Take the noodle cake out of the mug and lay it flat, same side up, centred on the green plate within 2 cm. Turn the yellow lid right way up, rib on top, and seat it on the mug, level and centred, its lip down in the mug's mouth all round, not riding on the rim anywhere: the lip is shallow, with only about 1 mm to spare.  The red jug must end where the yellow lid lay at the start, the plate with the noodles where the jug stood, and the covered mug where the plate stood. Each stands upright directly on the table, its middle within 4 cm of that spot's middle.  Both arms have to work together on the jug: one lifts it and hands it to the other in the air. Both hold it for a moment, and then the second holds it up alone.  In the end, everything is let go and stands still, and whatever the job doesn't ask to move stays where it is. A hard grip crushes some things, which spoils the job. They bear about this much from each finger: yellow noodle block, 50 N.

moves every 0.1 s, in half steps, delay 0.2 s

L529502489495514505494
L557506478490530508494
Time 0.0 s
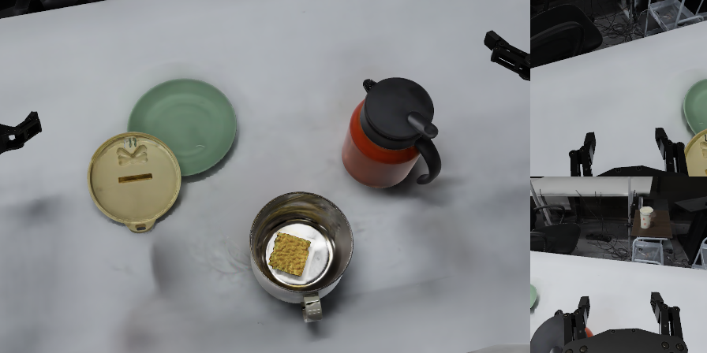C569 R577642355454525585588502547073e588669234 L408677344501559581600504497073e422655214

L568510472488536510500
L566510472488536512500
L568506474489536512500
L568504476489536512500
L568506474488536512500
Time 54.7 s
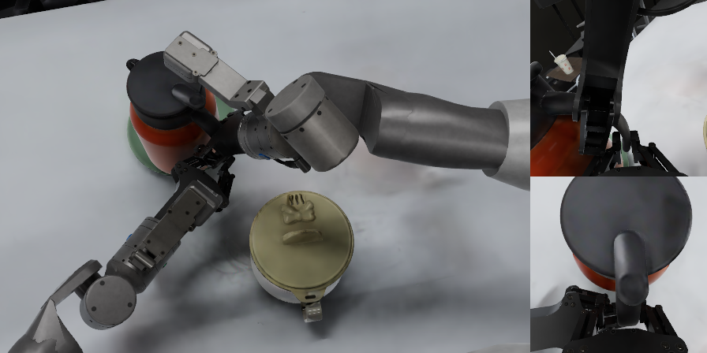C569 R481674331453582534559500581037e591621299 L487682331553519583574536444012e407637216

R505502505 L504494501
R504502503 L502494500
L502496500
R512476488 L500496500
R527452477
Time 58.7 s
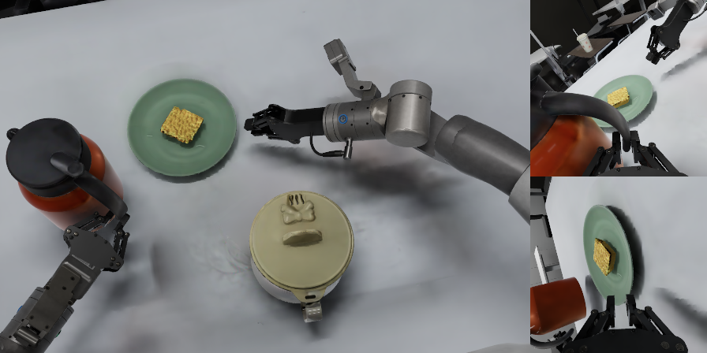C569 R494703350416550519550586495014e602644282 L449690312546519587579537451013e399620200

R498512500493502505500
R498506498
R499502496
R497500493
R497502493
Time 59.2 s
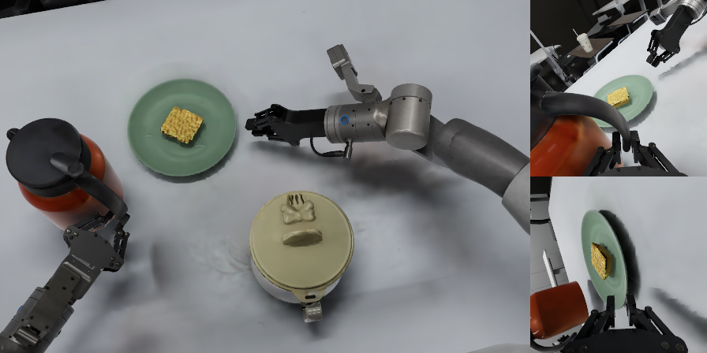C569 R494705351415549519548587491014e600645281 L449690312546519587579537451013e399620200

R499502496
hold
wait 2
R485514501
R475526505
R475526505
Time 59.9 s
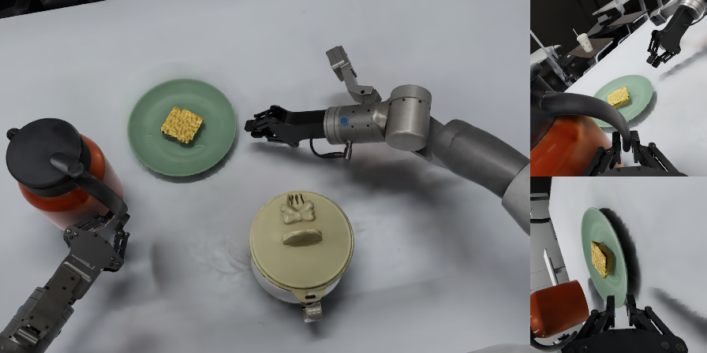C569 R493706350414548519547588490014e598646281 L449690312546519587579537451013e399620200

R480520506
R489512504
R489508504
R489506506
R487506504
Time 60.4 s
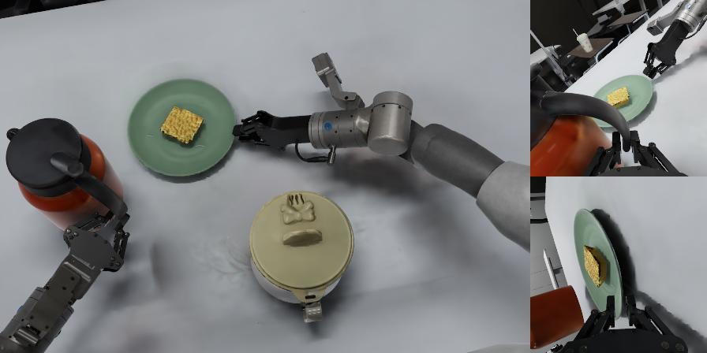C569 R488711351414548518547588490014e592647283 L449690312546519587579537451013e399620200

R489506504
R489506504
R493502503
R493502503
R493504505
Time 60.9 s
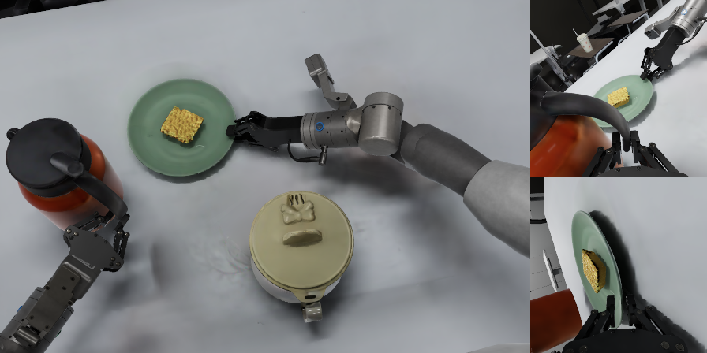C569 R485713352414548518547588490014e588647283 L449690312546519587579537451013e399620200

R493502503
R498500502500500498486
R500500502500500498486
R500498502502500500494
hold
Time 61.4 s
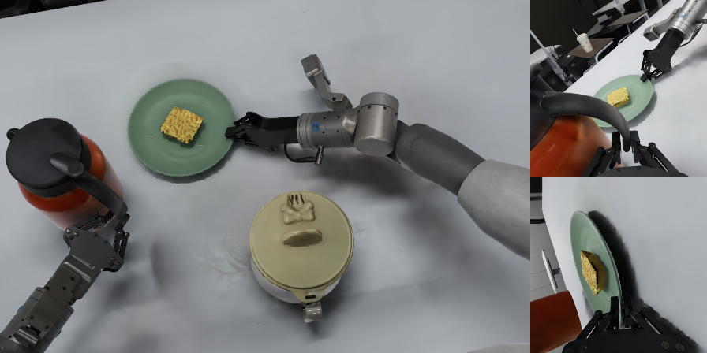C569 R484713352414548518547587490004e587647284 L449690312546519587579537451013e399620200

hold
R502502502
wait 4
R502480500500500502497
R502456500501500504497
R498440502502500509497
R494434499502500511497
